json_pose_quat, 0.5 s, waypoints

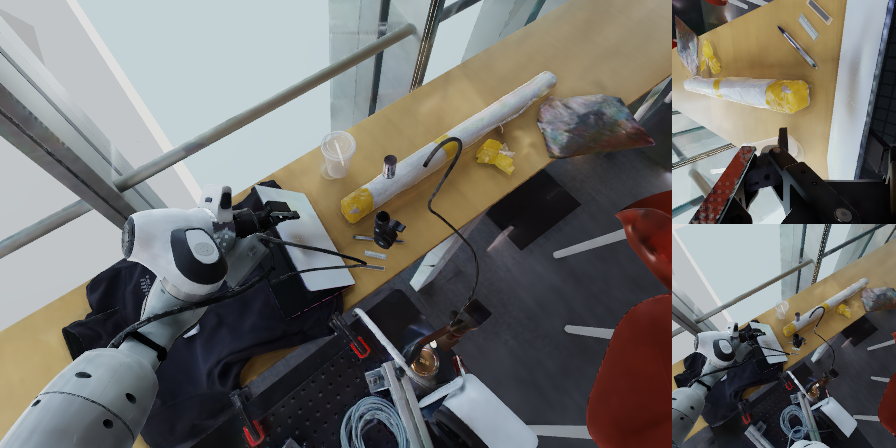R 588 -134 183, -7 -74 -67, 4 67 -74, 65. Camera 231 -21 967, 34 -24 -91, -57 -82 0
{"arm": {"position": [0.588, -0.134, 0.183], "rotation": [0.022, -0.032, -0.914, 0.404], "gripper": 0.065}}

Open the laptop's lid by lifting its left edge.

{"arm": {"position": [0.584, -0.201, 0.221], "rotation": [0.011, -0.020, -0.925, 0.380]}}
